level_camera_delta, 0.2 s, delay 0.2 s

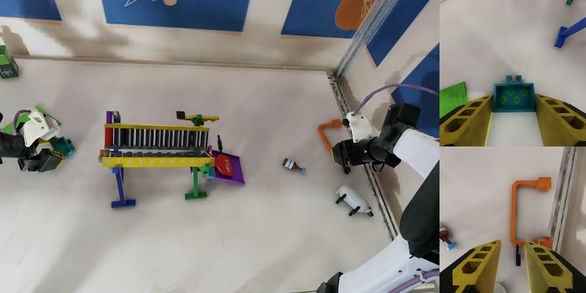R 430 648 421, -8 88 46, 96 -5 27, 34. L -341 683 396, 59 70 40, 56 0 -83, 56. Camera 699, 10 84 54, 99 -12 0

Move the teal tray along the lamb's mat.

R500500500500500500501 L500503499501500501488
